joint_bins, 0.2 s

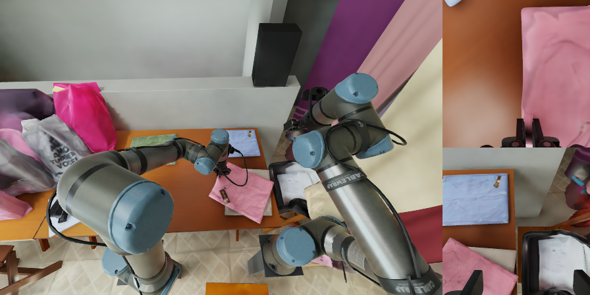R joints -73 -55 -112 -79 84 16, 371 -364 409, 43 0 -90, -1 -100 -1, 88. L joints -118 -104 -115 -53 91 2, 379 -47 74, -1 0 -100, -50 -87 0, 9. Camera -101 -34 919, 62 -3 -78, -4 -100 0

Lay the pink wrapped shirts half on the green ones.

128 128 128 128 128 128 255 127 150 133 101 127 126 1
